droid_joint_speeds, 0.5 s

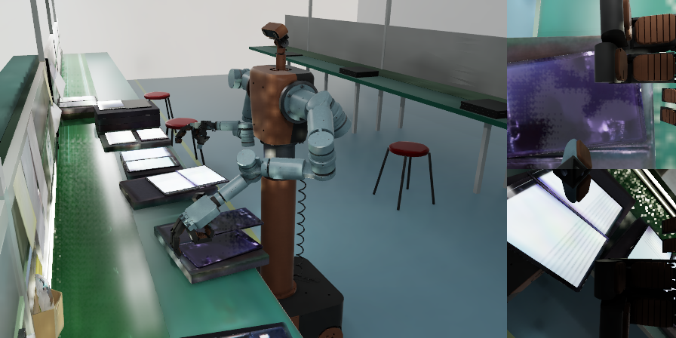R joints 96 -74 8 113 -81 -124 -79, 284 -360 168, 28 32 -91, -43 89 18, 113, tips -76 -53 120, -111 -181 110, -86 -194 105, -14 -82 62, 5 -92 52. L joints -138 -34 -29 102 -15 -49 115, 481 406 93, -42 -14 -90, 80 41 -44, 112, tips -78 59 117, -103 184 107, -79 196 103, -12 83 61, 8 92 54. Torso joints 137. Base. Camera 862 1807 858, -36 -87 -34, -93 38 0

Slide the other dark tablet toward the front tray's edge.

[-0.89, -0.31, 0.15, 0.01, 0.03, -0.04, 1.73, 0.22, 0.000, 0.000, 0.000, 0.000, 0.000, 0.000, 0.000, 0.000, 0.000, 0.000, 0.000, 0.000, 0.000, 0.000, 0.000, 0.25, 0.11, 0.02, 0.30, 0.34, -0.10, -0.31, 0.23, 0.000, 0.000, 0.000, -0.008, 0.016, -0.009, -0.009, 0.018, -0.011, 0.000, 0.000, 0.000, 0.000, 0.000, 0.000, 0.000, 0.000, 0.000, -0.005]
